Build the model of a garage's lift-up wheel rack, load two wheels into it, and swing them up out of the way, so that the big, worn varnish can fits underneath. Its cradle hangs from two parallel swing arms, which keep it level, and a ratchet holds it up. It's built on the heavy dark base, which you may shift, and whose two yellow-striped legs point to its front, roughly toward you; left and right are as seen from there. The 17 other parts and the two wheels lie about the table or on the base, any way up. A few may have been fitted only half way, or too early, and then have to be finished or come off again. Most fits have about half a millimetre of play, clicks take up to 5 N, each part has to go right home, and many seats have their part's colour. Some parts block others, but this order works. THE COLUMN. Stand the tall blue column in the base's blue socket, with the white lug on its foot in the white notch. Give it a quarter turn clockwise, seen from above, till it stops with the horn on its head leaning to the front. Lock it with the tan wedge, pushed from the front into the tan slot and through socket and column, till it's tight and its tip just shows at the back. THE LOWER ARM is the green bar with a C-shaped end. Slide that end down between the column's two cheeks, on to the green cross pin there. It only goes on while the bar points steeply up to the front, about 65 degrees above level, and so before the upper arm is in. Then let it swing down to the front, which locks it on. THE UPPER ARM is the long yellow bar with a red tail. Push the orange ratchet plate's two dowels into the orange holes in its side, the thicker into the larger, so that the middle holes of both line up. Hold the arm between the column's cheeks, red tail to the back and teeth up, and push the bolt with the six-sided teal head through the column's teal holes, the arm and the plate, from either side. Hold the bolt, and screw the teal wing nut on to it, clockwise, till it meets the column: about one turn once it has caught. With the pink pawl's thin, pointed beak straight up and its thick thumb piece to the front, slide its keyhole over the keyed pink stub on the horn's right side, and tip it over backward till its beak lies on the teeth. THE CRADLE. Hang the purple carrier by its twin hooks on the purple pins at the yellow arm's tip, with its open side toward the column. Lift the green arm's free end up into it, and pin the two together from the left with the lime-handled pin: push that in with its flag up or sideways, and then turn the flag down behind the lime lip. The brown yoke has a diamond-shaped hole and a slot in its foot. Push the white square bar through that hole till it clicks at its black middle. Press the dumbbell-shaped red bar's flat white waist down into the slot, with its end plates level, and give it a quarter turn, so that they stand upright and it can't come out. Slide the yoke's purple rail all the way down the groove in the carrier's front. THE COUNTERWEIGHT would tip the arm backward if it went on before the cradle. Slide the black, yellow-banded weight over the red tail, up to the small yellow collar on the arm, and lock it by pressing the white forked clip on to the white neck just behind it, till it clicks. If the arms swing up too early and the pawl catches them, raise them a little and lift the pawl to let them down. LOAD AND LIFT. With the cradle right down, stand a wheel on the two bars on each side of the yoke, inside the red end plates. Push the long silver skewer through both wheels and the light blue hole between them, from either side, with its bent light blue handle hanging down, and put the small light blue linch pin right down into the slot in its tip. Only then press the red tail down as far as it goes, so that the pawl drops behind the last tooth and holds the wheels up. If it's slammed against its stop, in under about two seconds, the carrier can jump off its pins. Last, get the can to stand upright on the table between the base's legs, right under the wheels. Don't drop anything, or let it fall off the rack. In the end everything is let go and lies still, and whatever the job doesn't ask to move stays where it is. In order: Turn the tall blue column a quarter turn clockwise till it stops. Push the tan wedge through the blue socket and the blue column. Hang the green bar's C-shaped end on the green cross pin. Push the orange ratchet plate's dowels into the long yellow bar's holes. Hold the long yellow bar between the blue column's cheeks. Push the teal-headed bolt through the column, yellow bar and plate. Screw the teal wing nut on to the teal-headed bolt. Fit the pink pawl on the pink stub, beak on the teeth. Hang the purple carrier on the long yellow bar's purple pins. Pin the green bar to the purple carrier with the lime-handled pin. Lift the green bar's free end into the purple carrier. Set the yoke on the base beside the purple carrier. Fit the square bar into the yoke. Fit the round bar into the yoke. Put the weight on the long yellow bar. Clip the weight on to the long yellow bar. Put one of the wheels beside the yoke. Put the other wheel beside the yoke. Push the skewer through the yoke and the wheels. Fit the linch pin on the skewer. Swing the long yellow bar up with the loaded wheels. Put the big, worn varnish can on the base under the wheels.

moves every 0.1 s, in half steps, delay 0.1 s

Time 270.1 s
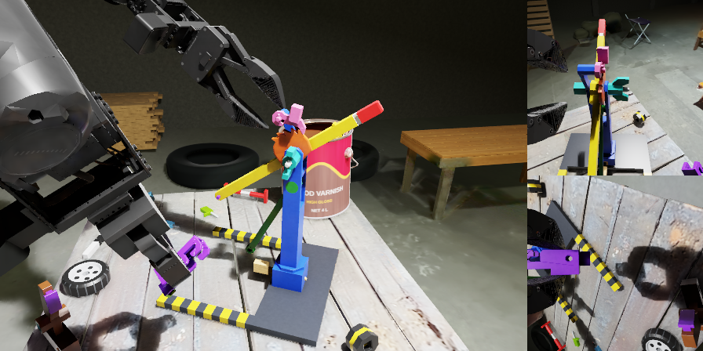C525 R472584356520586547444471577031e424495259 L506545399571563468440578520039e414463476

R549528508504502480490e509512506
R552532513505500478490e512516509
R555532522507498475490e514520511
R551526531511494470490e514524511
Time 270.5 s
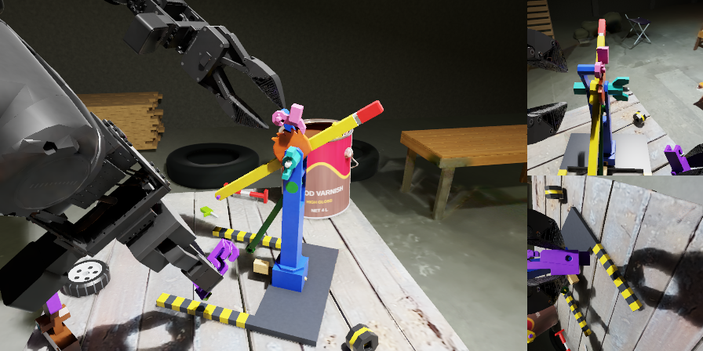C525 R485588359535579551440477577031e426497261 L506545399571563468440578520039e414463476

R536522540513488468490e514526511
R518514551515482466490e514528513
R497504561519478467490e514530513
R471498568520474472490e512530513
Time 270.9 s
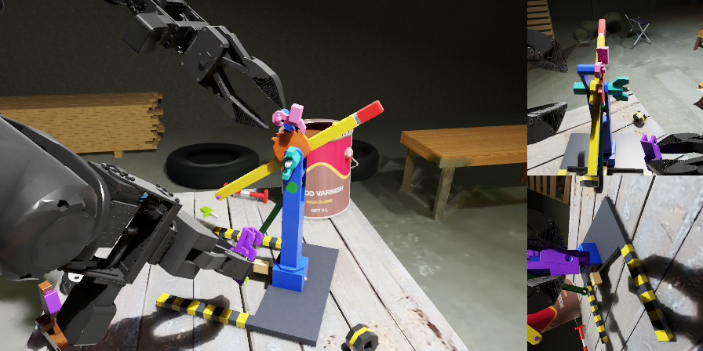C525 R493589369548561563428487568031e428502263 L506545399571563468440578520039e414463476

R451492569520470474490e510530512
R432486570521468476490e508530512
R419484563523468480490e506528511
R413486553519470486490e504526509
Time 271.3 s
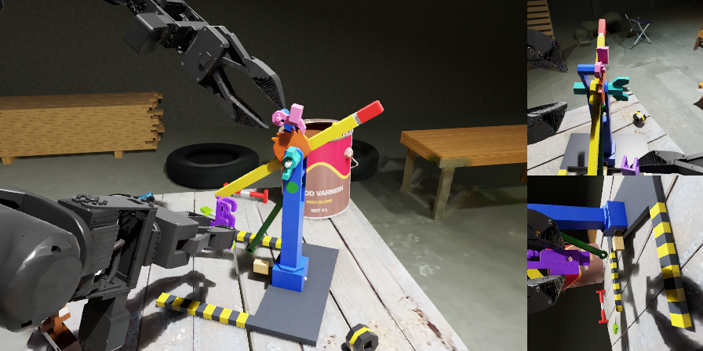C525 R483584384543539581413494549031e430508265 L506545399571563468440578520039e414463476

R420488538517474489490e503520507
R435488527514480493490e503516507
R460498514507488495490e501510504
R482504506e502506502
